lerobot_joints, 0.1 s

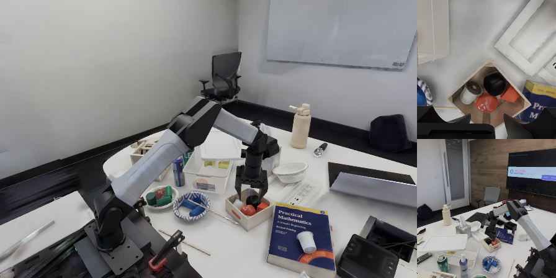R joints -13 148 113 -50 -9 -47, 453 -112 91, 11 13 -99, 56 -83 -5, 64. Camera -105 -469 663, 63 63 -44, 69 -72 -4
{"j1.pos": -13.1, "j2.pos": 148.1, "j3.pos": 112.9, "j4.pos": -50.4, "j5.pos": -8.7, "j6.pos": -46.7, "grip.pos": 87}

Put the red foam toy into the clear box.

{"j1.pos": -13.2, "j2.pos": 151.9, "j3.pos": 114.1, "j4.pos": -50.8, "j5.pos": -9.2, "j6.pos": -48.4, "grip.pos": 86}
